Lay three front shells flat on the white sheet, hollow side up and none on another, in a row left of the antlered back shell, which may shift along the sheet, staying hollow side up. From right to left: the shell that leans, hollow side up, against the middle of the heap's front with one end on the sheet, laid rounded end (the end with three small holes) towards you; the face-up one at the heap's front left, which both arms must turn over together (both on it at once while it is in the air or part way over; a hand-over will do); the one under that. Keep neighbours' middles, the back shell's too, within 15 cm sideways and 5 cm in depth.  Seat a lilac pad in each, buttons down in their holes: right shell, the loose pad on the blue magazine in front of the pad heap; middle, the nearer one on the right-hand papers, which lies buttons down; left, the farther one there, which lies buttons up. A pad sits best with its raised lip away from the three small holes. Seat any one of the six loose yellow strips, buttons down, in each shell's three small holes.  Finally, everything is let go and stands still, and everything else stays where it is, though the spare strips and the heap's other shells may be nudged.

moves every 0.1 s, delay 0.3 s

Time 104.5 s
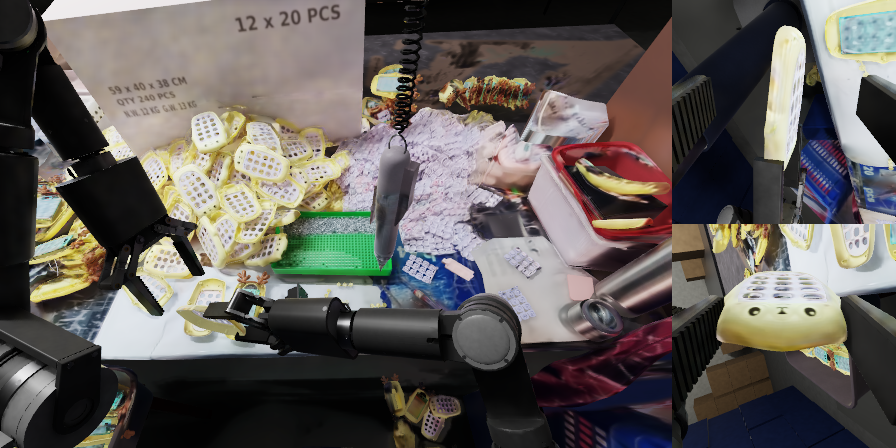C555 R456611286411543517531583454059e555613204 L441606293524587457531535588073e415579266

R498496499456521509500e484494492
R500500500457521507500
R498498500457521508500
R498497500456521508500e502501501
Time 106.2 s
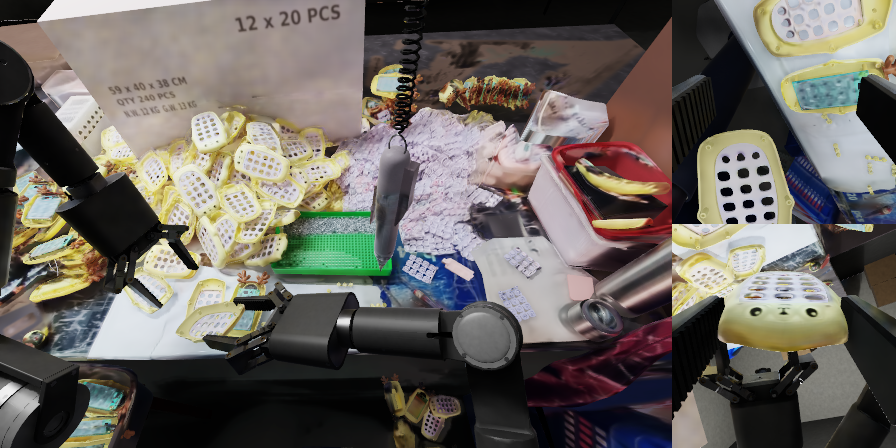C555 R455610286411542517468470410059e545610200 L425626305524594476542512590073e395589260

L469522501506507504500e471507484
L487509498502503502500e488503493
L496502499
hold
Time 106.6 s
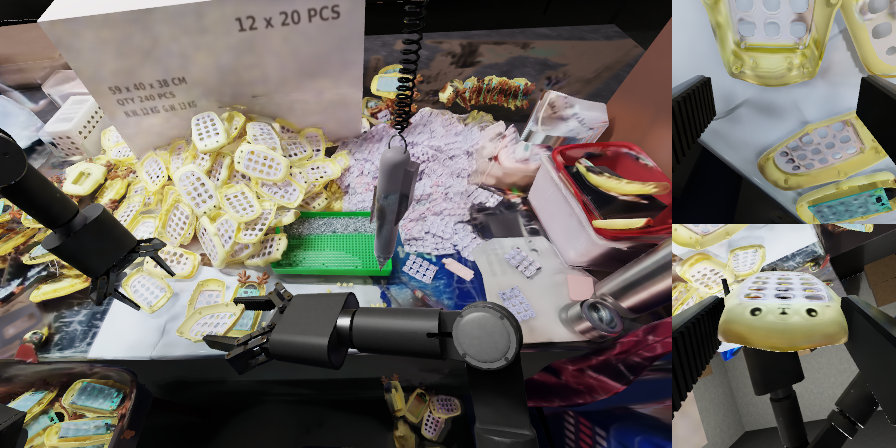C555 R455610286411542517468470410059e545610200 L407641309515598490555500583073e376596252

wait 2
L501507499e500503496
L503522497500499499500e500510489
L503525495e499511486
L501514495e499506492
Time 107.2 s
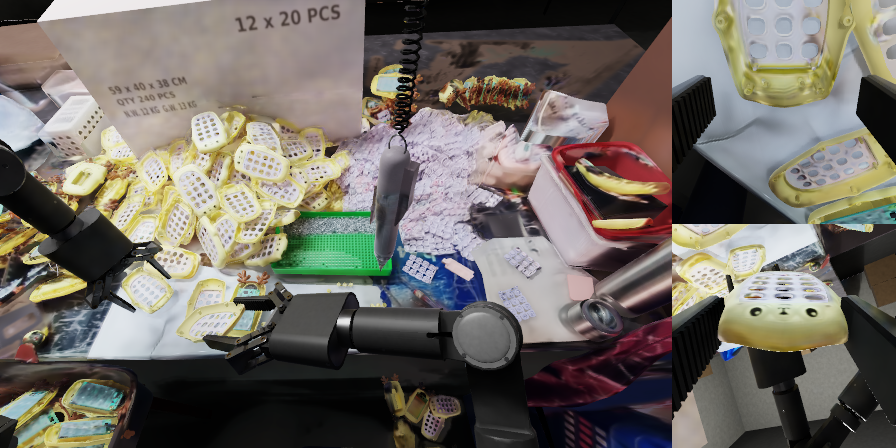C555 R455610286411542517468470410059e545610200 L407644309515598491556499583073e374598249

L500504498
hold
hold
hold
